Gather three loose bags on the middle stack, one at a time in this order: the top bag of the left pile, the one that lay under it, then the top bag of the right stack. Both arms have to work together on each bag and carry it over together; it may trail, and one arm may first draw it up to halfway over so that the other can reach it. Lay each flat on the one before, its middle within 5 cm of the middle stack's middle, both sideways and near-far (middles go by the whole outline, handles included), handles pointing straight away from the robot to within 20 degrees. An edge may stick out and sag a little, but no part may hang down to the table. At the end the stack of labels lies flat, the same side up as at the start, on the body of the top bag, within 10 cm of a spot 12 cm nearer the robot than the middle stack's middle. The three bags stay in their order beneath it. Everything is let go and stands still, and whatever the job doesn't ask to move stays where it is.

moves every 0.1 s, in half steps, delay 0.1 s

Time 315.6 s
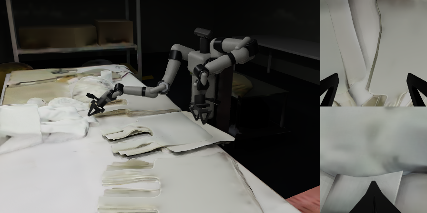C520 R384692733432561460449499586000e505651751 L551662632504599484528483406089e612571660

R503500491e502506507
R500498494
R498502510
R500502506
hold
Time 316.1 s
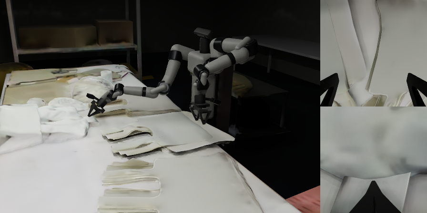C520 R385692730432562460449500586000e505651751 L551662632504599484528483406089e612571660

hold
R501508503
R504516501
R506522500
R505522498
R503518497
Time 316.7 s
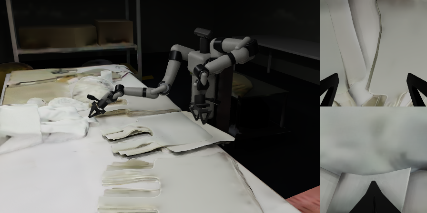C520 R386695731432562461451500587000e506652751 L551662632504599484528483406089e612571660

R501514498
R501512498
R503516499
R508516501e507512511
R514516503e511518510
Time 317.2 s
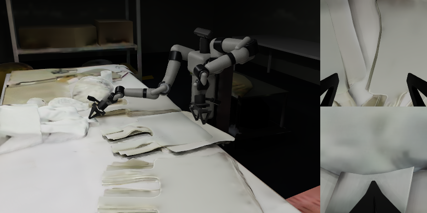C520 R386696730431561461450500587000e506653752 L551662632504599484528483406089e612571660

R517516506
R518514504
R518514502
R520514499
R520514499
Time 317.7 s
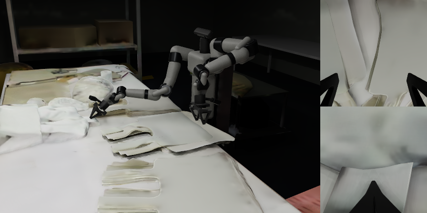C520 R388696732430560462451499587000e509656753 L551662632504599484528483406089e612571660

R521516501
R522516499
R522516499
R522518499
R520518497
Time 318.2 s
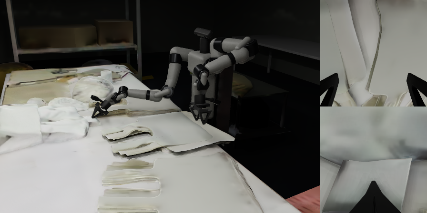C520 R391696733430560462451498587000e512659753 L551662632504599484528483406089e612571660

R517518495
R517516495e510512508
R518516496e512514509
R517516495
R514514503
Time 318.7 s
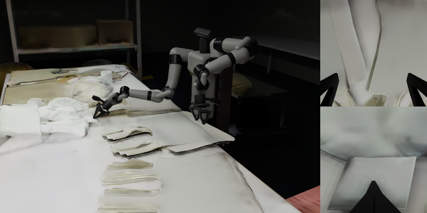C520 R393696732431561461450499587000e514660753 L551662632504599484528483406089e612571660

R516514502
R516514504
R515514501
R515514499
R515514499
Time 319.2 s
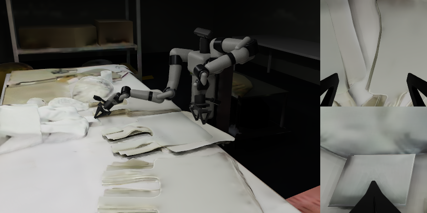C520 R395696733430560462451499587000e516662753 L551662632504599484528483406089e612571660

R516514502
R516514502
R515514501
R511514500
R508514501
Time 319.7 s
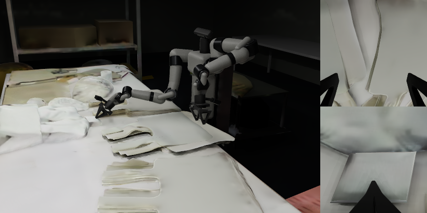C520 R396696733430560461451499587000e517663754 L551662632504599484528483406089e612571660

R508514501
R508514501
R506514500
R506514500
R507512498
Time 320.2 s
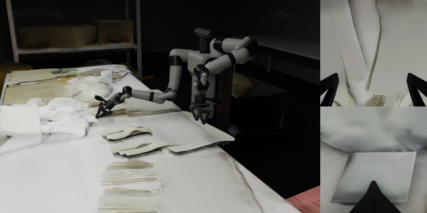C520 R397696733430560461451499587000e517663754 L551662632504599484528483406089e612571660

R507512498
R506512500
R506512500
R506512500
R504512499
R506512500
R505510498
R504510499
R504510499
R504498499
R504486499
R502488501
R497476501
R495464502
R493466502
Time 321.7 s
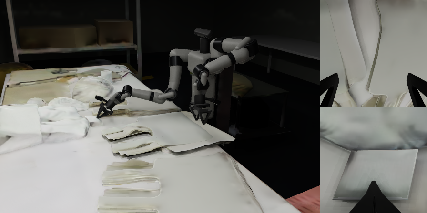C520 R399696733433563461450501587000e517663754 L551662632504599484528483406089e612571660

R475468497500502506500
R462470493501506504500
R457468491501508504500
R458466491500508506500
R462466486500506506500
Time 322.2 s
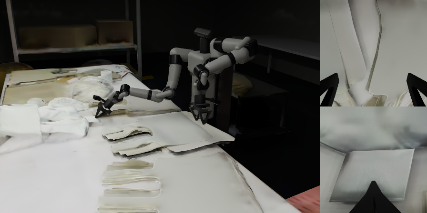C520 R395696733434566465453500588000e514660753 L551662632504599484528483406089e612571660

R464466489500506506500
R466466488500506506500
R466468488499504508500
R466468488499504508500e477480504
R470468489497504508500e477480504
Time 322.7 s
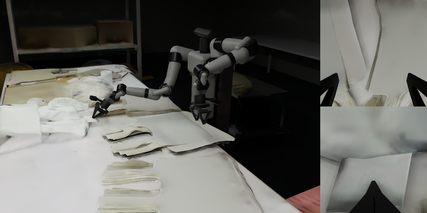C520 R391696732434568468457500590000e509655751 L551662632504599484528483406089e612571660

R471468492499502508500
R472470496500502506500
R474470497499502508500
R472468496499502508500
R472468496499502508500
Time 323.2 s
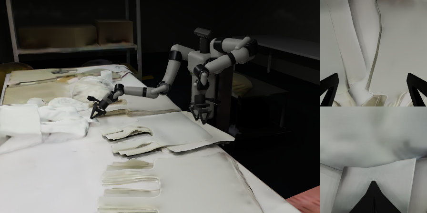C520 R389696730434568469458501591000e505652751 L551662632504599484528483406089e612571660

R474472497499502508500
R472470496498502510500
R475470497498502510500
R475470497501502509500
R474470497499500508500
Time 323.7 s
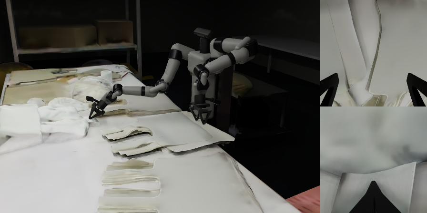C520 R386696730434568469459501591000e503649751 L551662632504599484528483406089e612571660

R474474497499500508500
R474472497498502510500
R475474497499502508500
R480474497499502508500
R481472500499502508500
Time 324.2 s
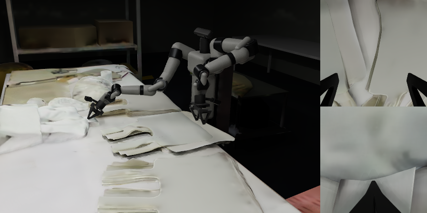C520 R384696729434568469459501591000e501646752 L551662632504599484528483406089e612571660

R483474500499502508500
R484472498499502508500
R484472498499500508500
R484472498499502508500
R486476497497500508500
R491482497
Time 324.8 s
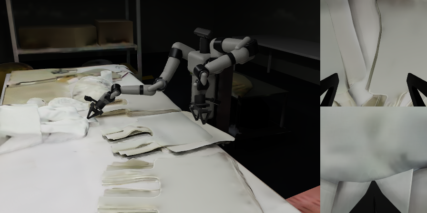C520 R383695729433567470459500591000e500645752 L551662632504599484528483406089e612571660

R495488496
R496492499
R497494497
R499496497
hold
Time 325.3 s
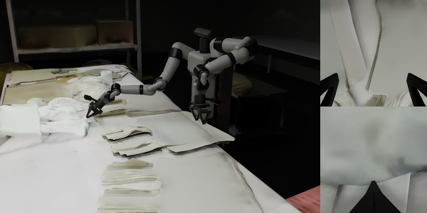C520 R383694729432566469459500591000e500645752 L551662632504599484528483406089e612571660

hold
hold
hold
R503508499
R502516501
R502520501
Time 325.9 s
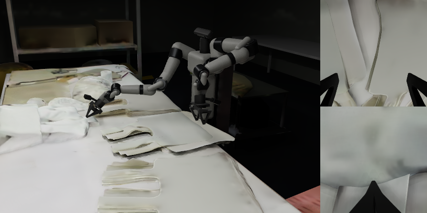C520 R382693729431565469459500591000e500645752 L551662632504599484528483406089e612571660

R504524506
R500518511
R501516509
R503518510
R503518510
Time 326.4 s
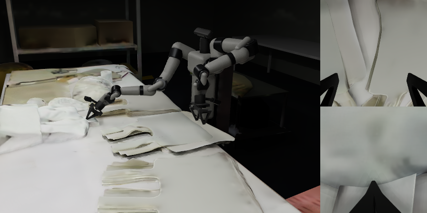C520 R382696728431565467458501591000e500646752 L551662632504599484528483406089e612571660

R507518511
R514518514
R519518513
R522518510502502494500
R523520508504502495500
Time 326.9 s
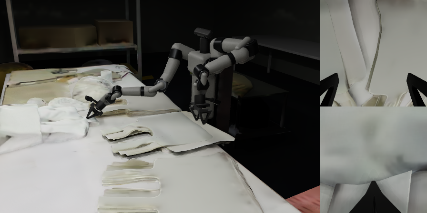C520 R383696731429563468459500591000e502648753 L551662632504599484528483406089e612571660

R523520506502502494500
R524520504502500494500
R522520504502500494500
R522520504502500494500
R524520504500502494500
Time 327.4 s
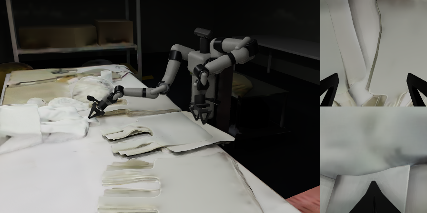C520 R385696732429563469459499591000e505652752 L551662632504599484528483406089e612571660

R524520504500502494500
R524520504502500494500
R524520504502500494500e514518509
R524520504502502494500
R521518506502502494500
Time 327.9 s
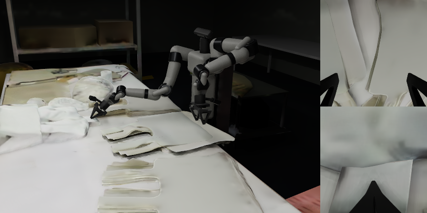C520 R389696731430564468459499591000e509655752 L551662632504599484528483406089e612571660

R521518514502502494500
R521518512
R519518511
R519518511
R521518512
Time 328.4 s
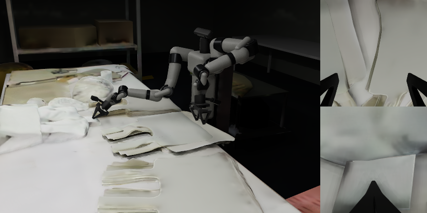C520 R392696731430564468459500591000e511658752 L551662632504599484528483406089e612571660

R521518512504502495500
R521518512
R519518511
R519518511
R521518512
